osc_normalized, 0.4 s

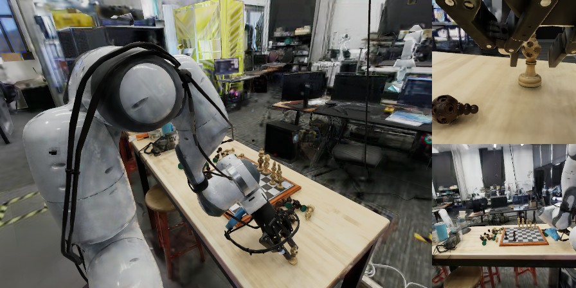R 359 -244 38, -10 -72 -68, -99 15 -1, 40. Camera -116 -311 611, 75 50 -43, 54 -84 -5

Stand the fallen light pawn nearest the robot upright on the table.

[0.015, 0.109, 0.241, -0.005, 0.004, 0.006, -1.00]
